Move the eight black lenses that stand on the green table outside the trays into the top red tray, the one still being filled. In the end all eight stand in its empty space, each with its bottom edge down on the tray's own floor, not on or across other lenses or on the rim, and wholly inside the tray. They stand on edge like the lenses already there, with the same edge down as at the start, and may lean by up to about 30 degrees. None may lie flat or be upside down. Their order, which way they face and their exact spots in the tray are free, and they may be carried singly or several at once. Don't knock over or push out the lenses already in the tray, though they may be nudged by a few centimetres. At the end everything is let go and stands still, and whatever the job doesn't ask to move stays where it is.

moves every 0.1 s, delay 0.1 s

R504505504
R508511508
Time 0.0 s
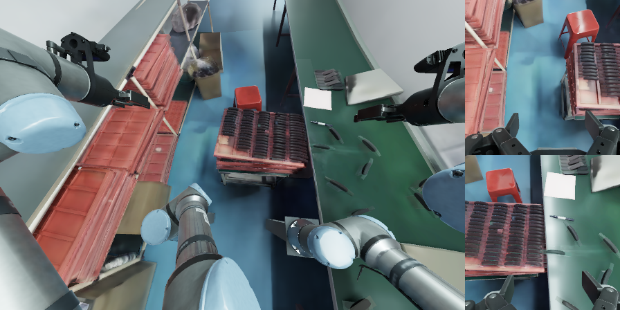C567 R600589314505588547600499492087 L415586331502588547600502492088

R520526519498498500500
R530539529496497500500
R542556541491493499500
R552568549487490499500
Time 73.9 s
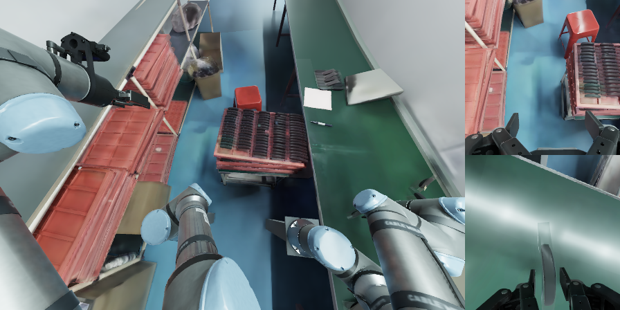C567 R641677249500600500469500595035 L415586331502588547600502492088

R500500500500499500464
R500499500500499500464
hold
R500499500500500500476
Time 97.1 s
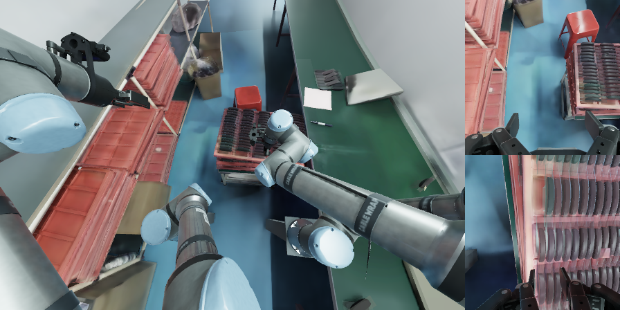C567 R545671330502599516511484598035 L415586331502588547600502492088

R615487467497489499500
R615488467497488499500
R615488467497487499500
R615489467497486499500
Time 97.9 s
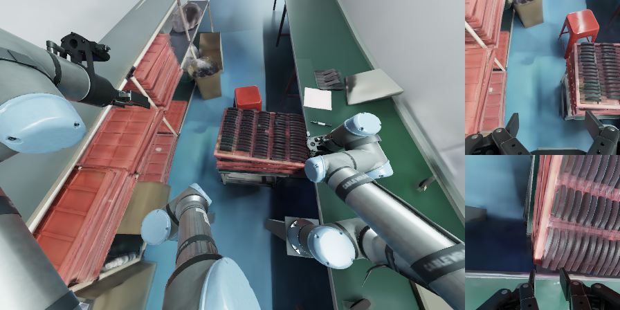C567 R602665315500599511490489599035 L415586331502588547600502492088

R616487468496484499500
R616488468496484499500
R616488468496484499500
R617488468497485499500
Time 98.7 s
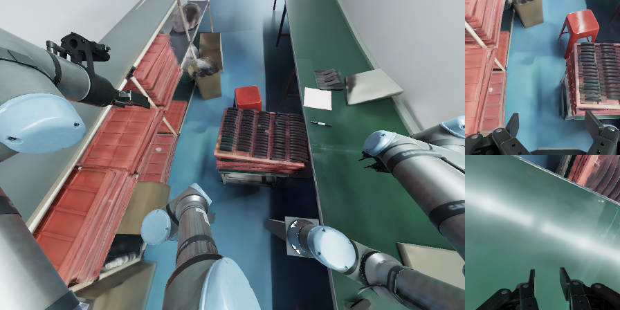C567 R658660301499600505465496593035 L415586331502588547600502492088

R617488468497488499500
R618488468497489499500
R618488468497490499500
R618491468498491500500
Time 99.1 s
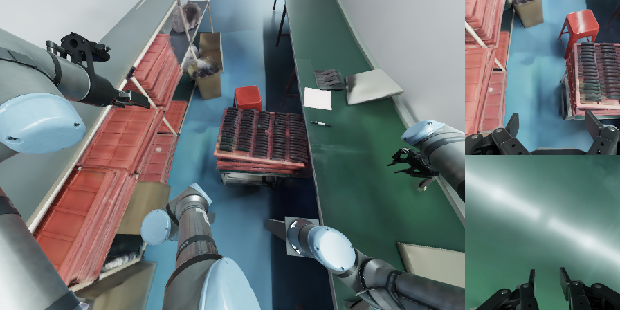C567 R686657294500600502456498590035 L415586331502588547600502492088

R618493467498492500500
R613500468499494500500
R608506470499495500500
R591516474499497500500
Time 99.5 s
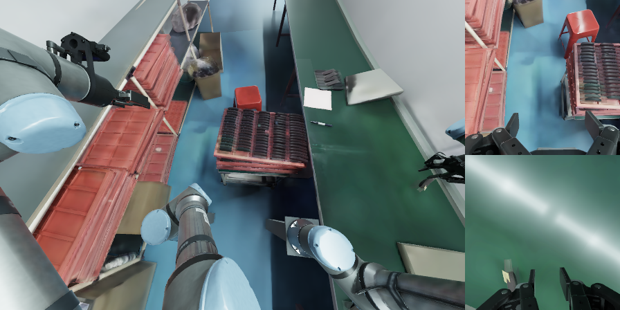C567 R714656287500600501450499587035 L415586331502588547600502492088

R576525479
R552527485
R534527490
R520520495
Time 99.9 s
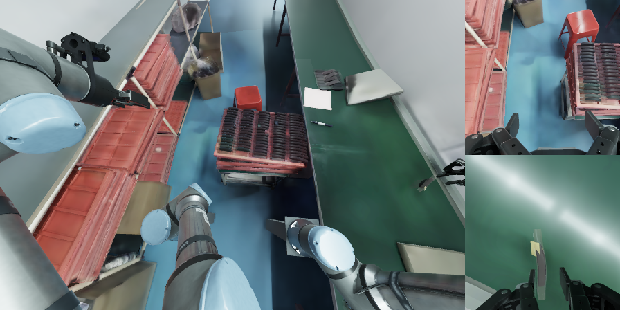C567 R731662282499600500449500586035 L415586331502588547600502492088

R511513498
R506506499
R503502500
hold
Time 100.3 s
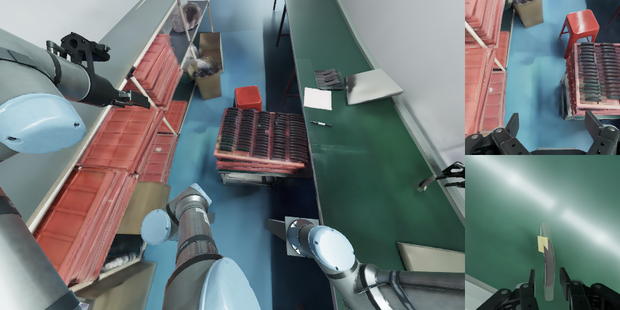C567 R733665282499600500449500586035 L415586331502588547600502492088

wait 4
R499505502
R499510504
R499523505500499500500
R498536506
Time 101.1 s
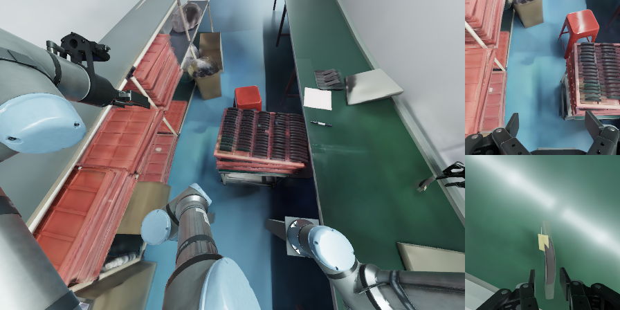C567 R734666282500600500449500586035 L415586331502588547600502492088

R498539505
R498537503
R498528502
R498518501
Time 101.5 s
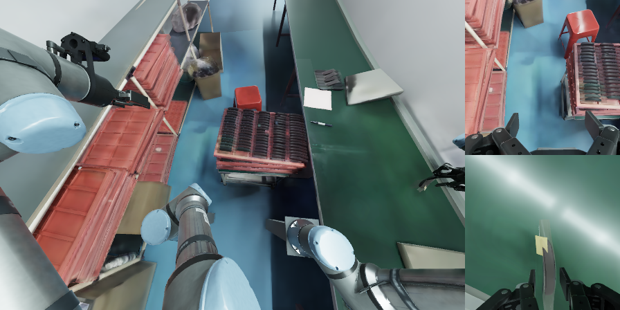C567 R734675283500600500448500586035 L415586331502588547600502492088

R498511501
R498506501
R498504500500500500464
R498503500500500500464
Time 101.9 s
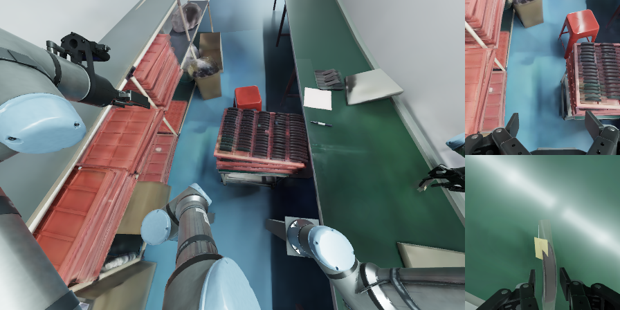C567 R734677283500600500448500586035 L415586331502588547600502492088

R499502500500500500464
hold
R499500500500500500476
R500500500500500500483
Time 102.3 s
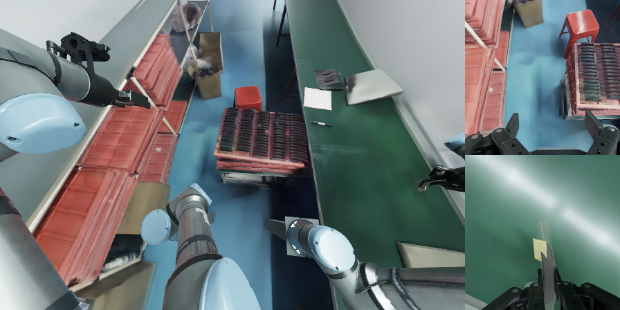C567 R733677283500600500448500585017 L415586331502588547600502492088

R500500500500500500483
R500492500500500500483
R500484500
R499463500
R501442500
R488424504
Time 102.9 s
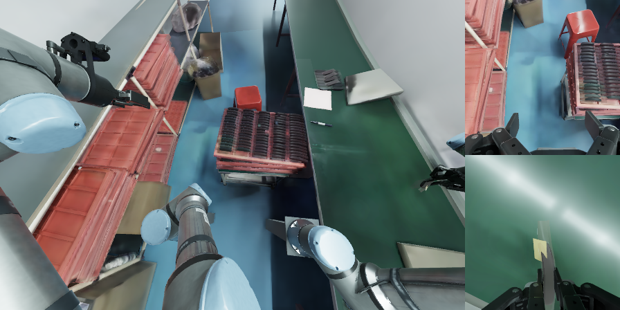C567 R733673283500600500448500585017 L415586331502588547600502492088

R474412507
R447425514
R423441519500502500490
R404465523500504500490
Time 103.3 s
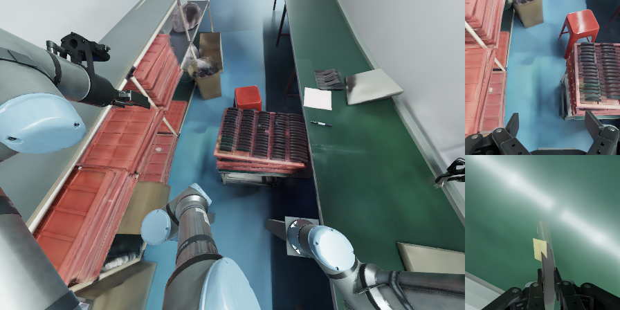C567 R725655286500600500448500586017 L415586331502588547600502492088

R393485525500505500490
R387498527500507500490
R385506528501508500490
R384510528501510500490
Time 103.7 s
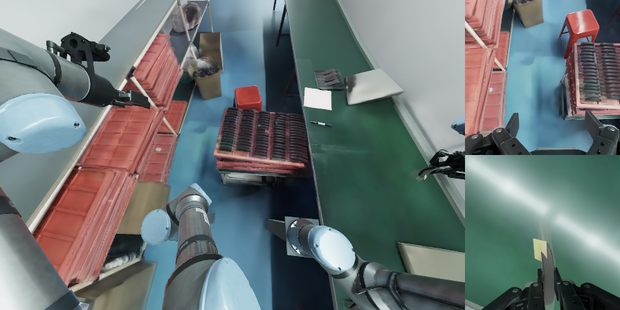C567 R699652292499600500452500588017 L415586331502588547600502492088

R383512528501511500490
R383513528500512500490
R383513528500513499490
R383513527500514499490
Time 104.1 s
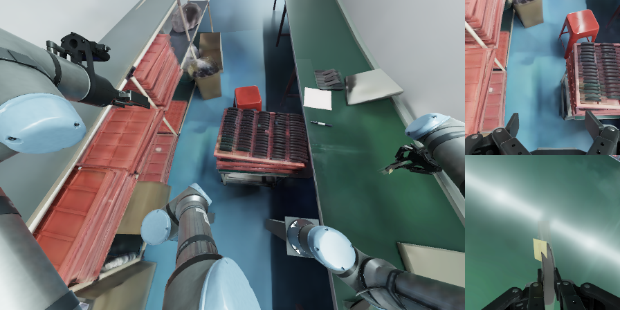C567 R670655299499600500461500592017 L415586331502588547600502492088

R383513527500515499490
R383514527501515500490
R383514528501516500490
R383514528501516500490
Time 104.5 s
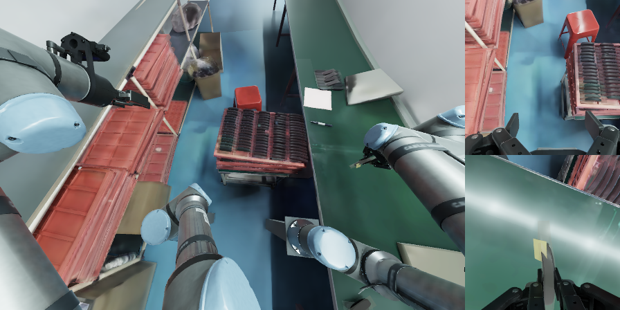C567 R642658306500600500472500596017 L415586331502588547600502492088

R383514528500516500490
R383514528500516500490
R383514528500517500490
R383514528500516500490
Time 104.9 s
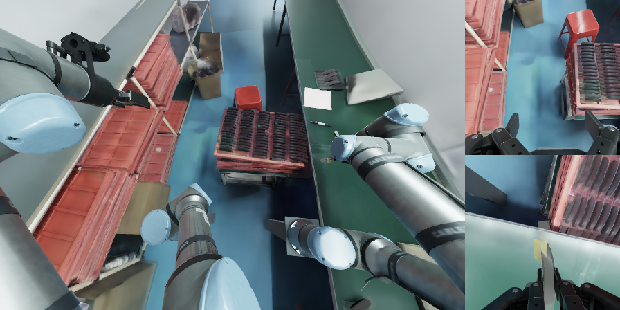C567 R613662313500600500486500599017 L415586331502588547600502492088

R383513528501516500490
R382513528501515500490
R382514528500515500490
R382514528500514500490
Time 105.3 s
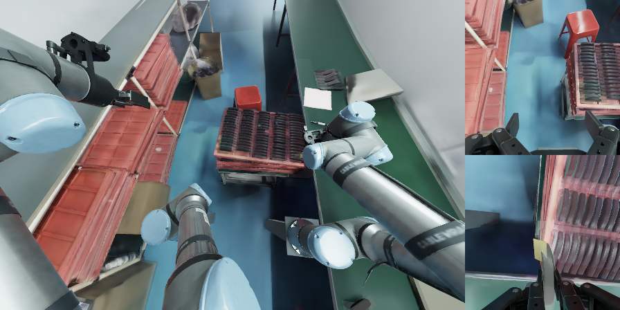C567 R585666320500600500499500600017 L415586331502588547600502492088

R382514528500513500490
R381513529501512500490
R381514529501511500490
R381515529501509500490
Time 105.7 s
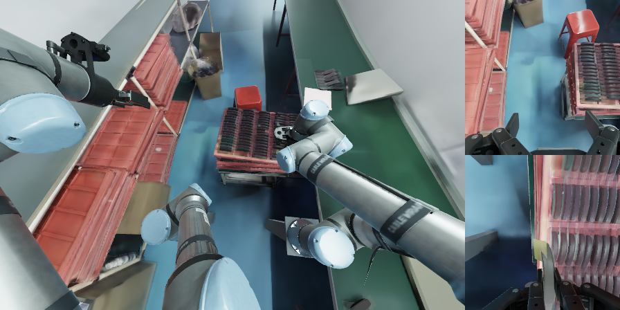C567 R557669326500600500510500600017 L415586331502588547600502492088

R381516530500508500490
R386518529500506501490
R390521527500505501490
R405524523500503501490
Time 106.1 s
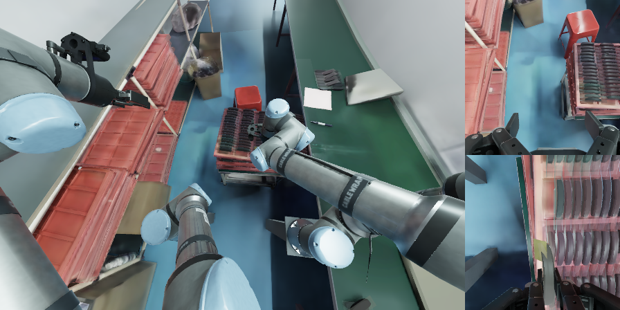C567 R529674333500600500516500599017 L415586331502588547600502492088

R418526520
R441526515
R459524511
R475517507
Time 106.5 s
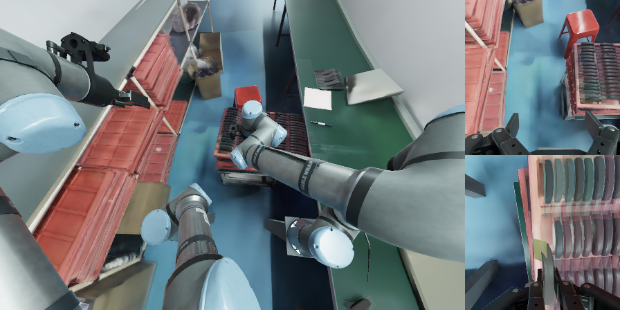C567 R511680337500600500518500598017 L415586331502588547600502492088

R486511504
R492505503
R495502502
R497500502
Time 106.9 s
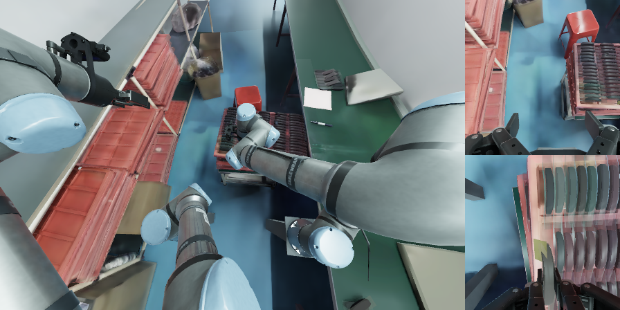C567 R508683338500600500518500598017 L415586331502588547600502492088

R498499502
R498498501
R499498501
hold
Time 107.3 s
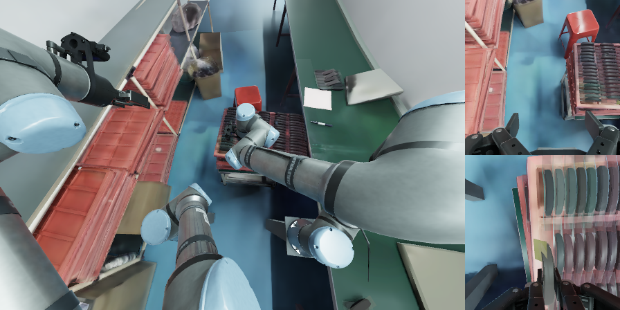C567 R507683338500600500518500598017 L415586331502588547600502492088

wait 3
R501506500502500499490
R501512500503500499490
R501526501510500498490
R502540500515500497490
R502548500514500497490
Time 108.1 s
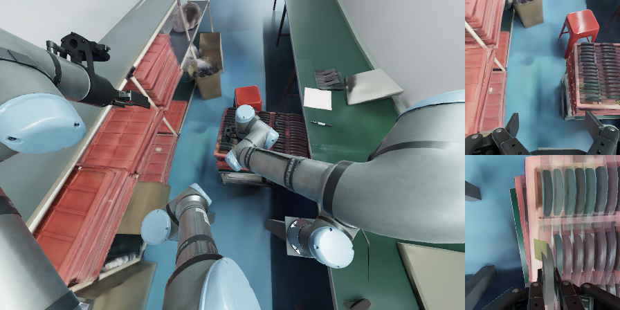C567 R507686338501600505518495598016 L415586331502588547600502492088

R502551500511500498490
R502543499506500499490
R502536499503500499490
R502529501
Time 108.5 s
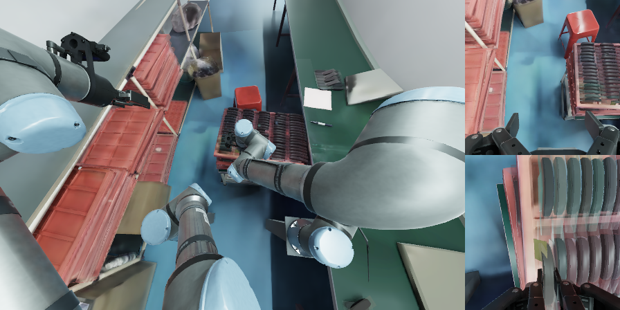C567 R507697339502599514517486597016 L415586331502588547600502492088

R502525503
R502518503
R502513503
R502508502500500500514
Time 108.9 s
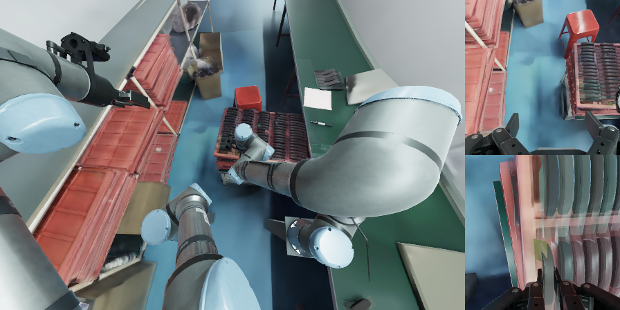C567 R508703339502599514517486597016 L415586331502588547600502492088

R501505502500500500506
R501503501500500500506
R501502501500500500506
hold
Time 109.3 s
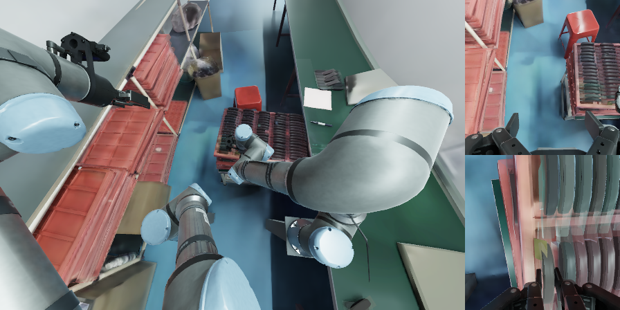C567 R508704339502599514517486597025 L415586331502588547600502492088

hold
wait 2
R500494499
R499488498
R499480497
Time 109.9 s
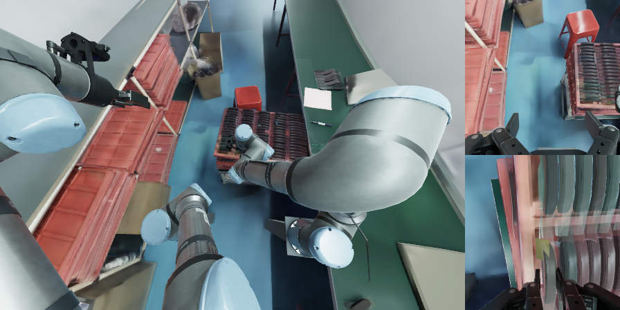C567 R508704339503599514517486597022 L415586331502588547600502492088

R499473496
R498458493499500501537
R497445491497500501537
R497437490492500502537
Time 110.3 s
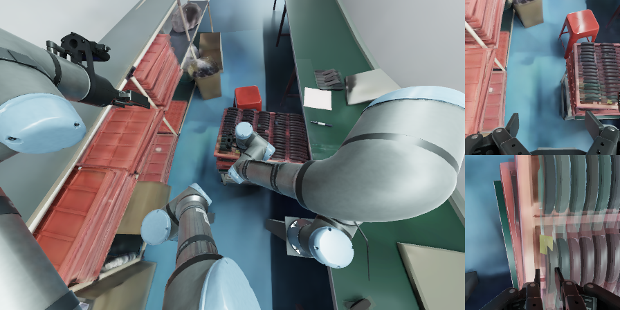C567 R508696338502599513517486598022 L415586331502588547600502492088

R497433489487500502537
R498442490487500502525
R499452492489500502511
R500467494493500501500
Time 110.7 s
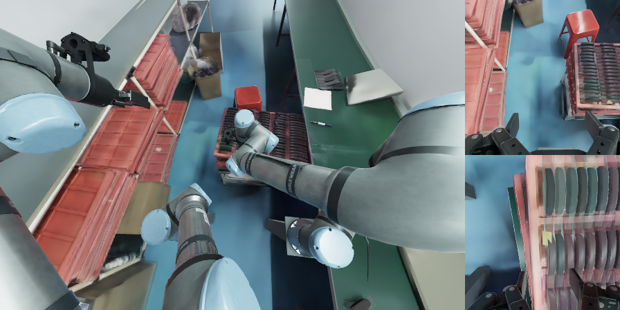C567 R507682336501600504517496598059 L415586331502588547600502492088

R500479496496500501500
R500488498
R500493499
R500496499
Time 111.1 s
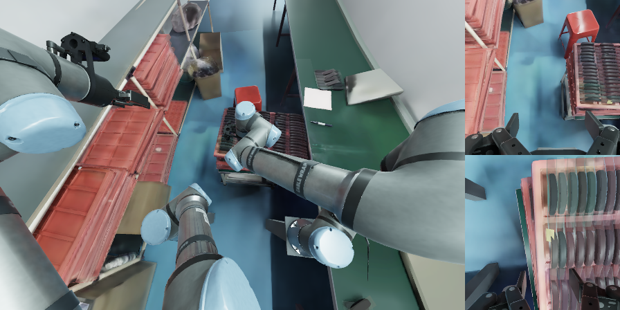C567 R507677335500600500518500598059 L415586331502588547600502492088

R500497500
R500498500
hold
hold
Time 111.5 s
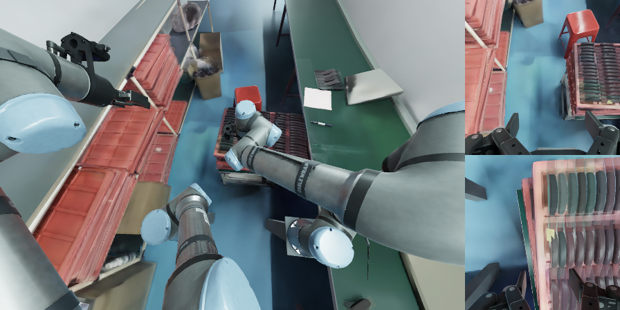C567 R507677335500600500518500598059 L415586331502588547600502492088

hold
hold
hold
hold
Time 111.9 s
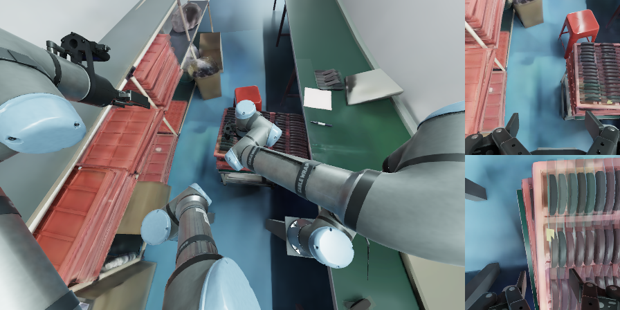C567 R507676335500600500518500598059 L415586331502588547600502492088

hold
hold
hold
hold
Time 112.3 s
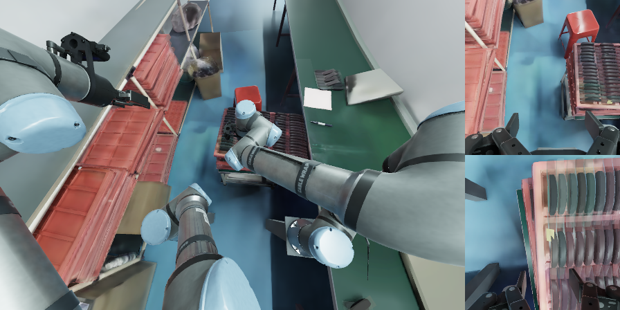C567 R507676335500600500518500598059 L415586331502588547600502492088

hold
hold
hold
hold
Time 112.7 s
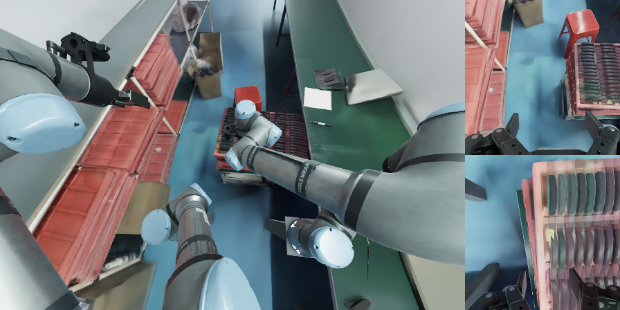C567 R507676335500600500518500598059 L415586331502588547600502492088

done
